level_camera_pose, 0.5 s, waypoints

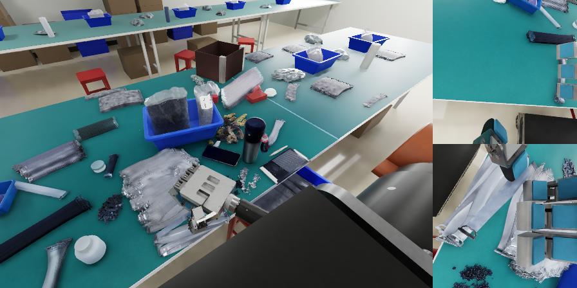R -82 550 269, -10 99 5, 42 9 -90, 0, tips -98 -75 129, -85 -90 120, -50 -87 90, -26 -102 86. L -600 457 -172, -31 94 16, 26 -7 96, 101, tips -103 47 144, -132 166 143, -104 184 141, -72 195 139. Base. Head -32 44. Camera 649, 0 69 72, 100 -1 0
R480637317490599505542509410000t500500500i500500500m500500500r500500500 L350614207469594516526493596101t500500500i500500500m500500500r500500500 B500500500 E500500

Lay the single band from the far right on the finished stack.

R482642319494600503543505410000t501499499i499498501 L350614207469594515526493596102i501499500m501499500r501499500 B499500500 E501500
